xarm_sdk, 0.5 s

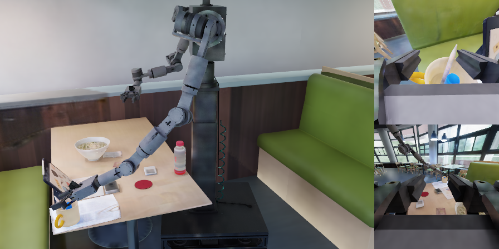R 492 -131 341, 9 99 -10, 100 -9 1, 44. L 721 606 111, 88 -7 -47, -8 -100 0, 69. Base. Camera 225 1920 934, -4 -94 -34, -100 4 0
right.set_servo_cartesian([491.6, -131.1, 341.4, 176.9, -84.3, 88.0])
right.set_gripper_position(508)
left.set_servo_cartesian([721.1, 606.5, 111.4, 180.0, -61.7, -4.7])
left.set_gripper_position(794)
base.move(0.0, 0.0, 0.0)

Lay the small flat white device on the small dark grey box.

right.set_servo_cartesian([491.7, -131.0, 341.4, 177.3, -84.3, 87.7])
right.set_gripper_position(519)
left.set_servo_cartesian([716.0, 603.4, 128.1, 179.3, -62.2, -4.2])
left.set_gripper_position(848)
